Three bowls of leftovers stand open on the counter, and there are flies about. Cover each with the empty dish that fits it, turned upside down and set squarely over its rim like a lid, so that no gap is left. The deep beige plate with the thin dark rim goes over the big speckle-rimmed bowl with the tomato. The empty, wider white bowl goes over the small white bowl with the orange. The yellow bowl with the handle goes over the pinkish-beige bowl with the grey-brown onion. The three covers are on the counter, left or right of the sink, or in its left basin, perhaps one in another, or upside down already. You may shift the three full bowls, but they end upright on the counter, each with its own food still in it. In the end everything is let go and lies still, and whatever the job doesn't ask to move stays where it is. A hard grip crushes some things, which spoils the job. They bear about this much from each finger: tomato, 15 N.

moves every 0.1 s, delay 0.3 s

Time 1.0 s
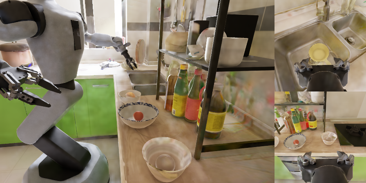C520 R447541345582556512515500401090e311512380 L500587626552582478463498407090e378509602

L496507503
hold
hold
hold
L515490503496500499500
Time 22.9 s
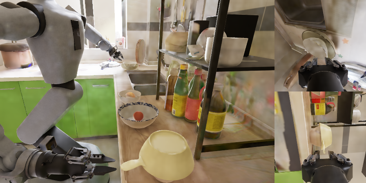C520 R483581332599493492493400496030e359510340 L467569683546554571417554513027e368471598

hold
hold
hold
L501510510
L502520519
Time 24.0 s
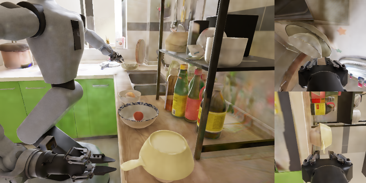C520 R483581332599493492493400496030e359510340 L468579697543549576413545520027e374484603

L504505503500500499473e500509500
L502502501499500499473
L500500500500500500484
L500499500500500500494
L500499500500500500494
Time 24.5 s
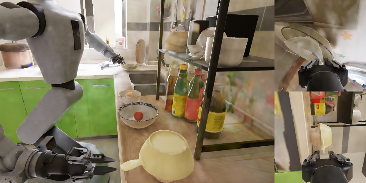C520 R483581332599493492493400496030e359510340 L472584700544549575414546520012e378490605

L500499500500500500494
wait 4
L500487500
L500475500
L503465497500501498494
L506463491498502497494
L512471472493505491494e466504483
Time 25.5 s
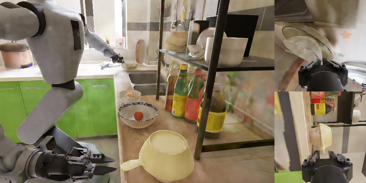C520 R483581332599493492493400496030e359510340 L471581700543550575413546519007e376488604

L517479454488507485494e459514478
L521487438484508480494
L525488431483509478494
L524491428482509479494
L523492428482509480494
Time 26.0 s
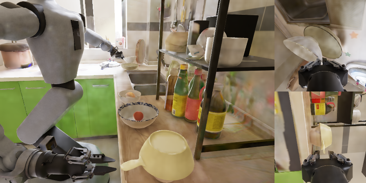C520 R483581332599493492493400496030e359510340 L475568686556552564423561518007e362488597

L522493427481509481494
L521493427480509482494
L519493427480509483494
L518493427480508483494
L518493426479509484494
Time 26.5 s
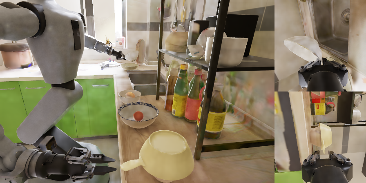C520 R483581332599493492493400496030e359510340 L485564650582545536451587502007e347496586

L517493425478509485494
L515493426477509487494
L514494425476510488494
R501490518504497504500 L513494425476510489494e498523489
R501481536508494508500 L511495424476510490494e500524490
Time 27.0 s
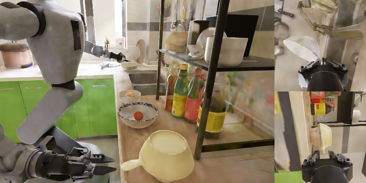C520 R483581332599493492493400496030e359508339 L492561613595529508474592472007e341505578

R504473554512491511500 L510493423475511492494
R506473562514491513500 L509493424474512493494
R509473569515491513508 L506495423474512495494
R510476570515491514508 L505496422473513496494e509522499
R510476570516492515516e527451505 L502495421473514498494e510523500
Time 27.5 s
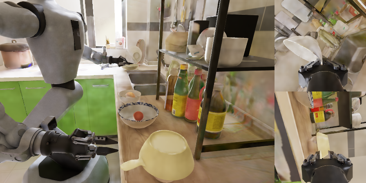C520 R485573346600506499506402484030e365491336 L496558576598511481480575437007e341514574

R511475570516492514512e523458507 L501495423473514499494
R508480573516491515519 L497496423473515501494
R506481572517491516514 L495496422472516502494
R504480570517490516520 L492497422473517503494e516530496
R501481568516489516514 L489499423473518503494e516536488
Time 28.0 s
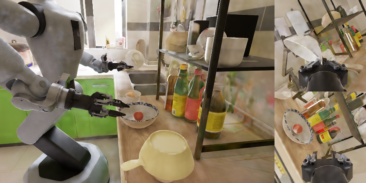C520 R490564379593531517536416460048e378466337 L497558538591494459464539415007e347524575

R496482564516488516520 L487500427473518504494
R493482562517487516514 L485502427474519504494
R489482557517486518515 L481504427474520503494e520541476
R487481554517485519509 L478505427474520503494e515545462
R485480550516485519506e527495503 L480507433475519504494
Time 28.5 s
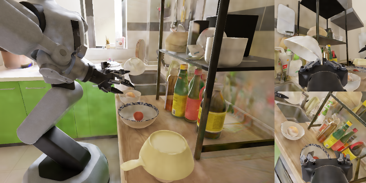C520 R490558414574549546567449447077e382459339 L491558499576475440437493423007e357538573

R483480547515484520500e533496505 L479508435477520503494
R488484534511487515500 L483507448483515502494e514530462
R494488523508491510500 L487505461488511501494e504522460
R497494511504496505500 L496502483494504501494
R501498502 L500501495
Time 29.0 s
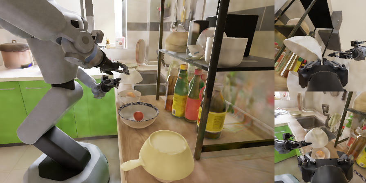C520 R481549441538551577591494460089e394456340 L480562465555452432417461460007e368556562

L499499499
L499498498
L499498498
L499498499
L499498499
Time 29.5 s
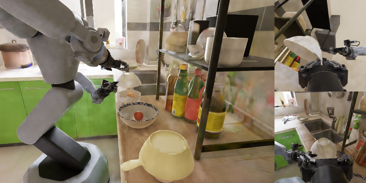C520 R479547446530549582594502465089e400455342 L478563458552447433416457468007e368561553

L499498499
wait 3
R505499513
R509499527501500499500
R509500537
R508502540502499501500
R507506534502499500496e536505512
R505512526e530509509
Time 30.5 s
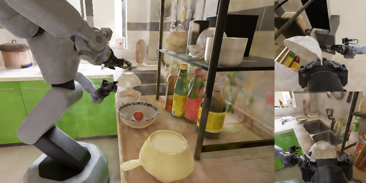C520 R483546452532548582593500464089e407454344 L477563458552447433415457468007e368561553

R504516518
R502518514
R502515509
R500512507
R500506504500500500460
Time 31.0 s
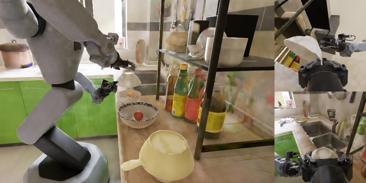C520 R487551466531547583593501464086e423455349 L477563458552447433415457468007e368561553

R499503502500499501460
R499501501500499501460
R500501500500500500460
R500501500500500500460
R500501501500500500460
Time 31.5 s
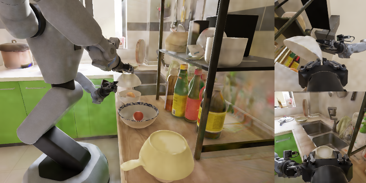C520 R488555468531547583594501465064e428457351 L477563458552447433415457468007e368561553

hold
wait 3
L500500499500501499515
L500500499500501499515
R499500500500500500460 L501501501500500500512
R499499500500500500460 L501503502
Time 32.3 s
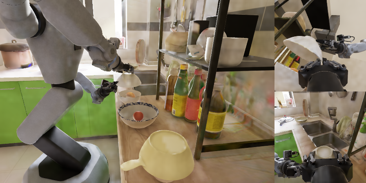C520 R488555468531547583594501465063e428457351 L477562458552447433415458468008e368561553

R500499500500500500472 L501503501
R499499500500500500485 L501502501
R500500499 L501502501
R500500499 L501502501
hold
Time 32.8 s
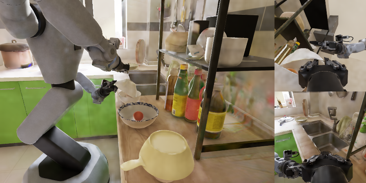C520 R488555468531547583594501465000e428457351 L477562457551446433414459469021e369561553

L495506504
L490511508
L484516512502500502500
L480516515504500503500e478486502
L473512519508500507500e463470510
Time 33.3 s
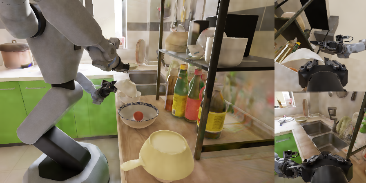C520 R488555468531547583594501465000e428457351 L476563459551446433415458469021e367560553

L470506520512499511500
L472499517512500510507
L477495513510500507506
L488495506505500503500e484479504
L496496501e493494497
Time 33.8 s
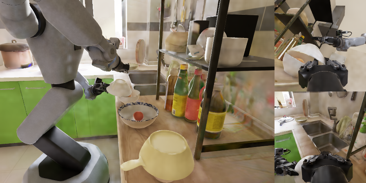C520 R488555468531547583594501465000e428457351 L464571467557463427421453462023e355548559

L501497500
L500498500
L500498499
L500498499
hold
